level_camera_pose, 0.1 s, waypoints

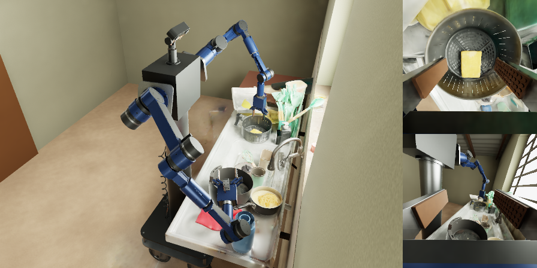R 120 933 1065, 6 -15 99, 98 -17 -9, 72. L 413 1144 1881, 6 99 10, 78 1 -62, 75. Base. Camera 1397, 0 56 83, 100 0 0
R530733516506485599598483491072 L603786720506599510578501438075 B500500500

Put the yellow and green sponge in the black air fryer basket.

R530733516506485599598483491075 L603780720507599509579500438075
